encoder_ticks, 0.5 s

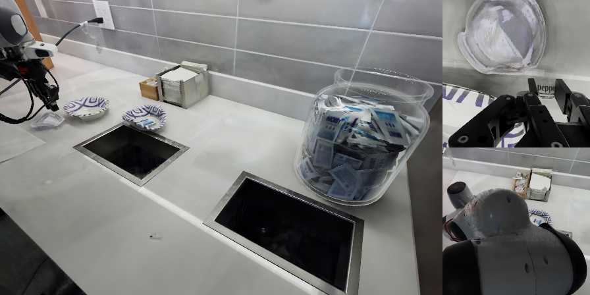R joints -17 24 51 -125 -31 141 46, 467 318 35, 4 3 -100, -16 99 2, 27. Camera 233 -568 395, 66 45 -60, 57 -82 2
1855,2321,2631,620,1694,3652,2568,27

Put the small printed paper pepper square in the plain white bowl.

1813,2277,2609,686,1794,3564,2611,0
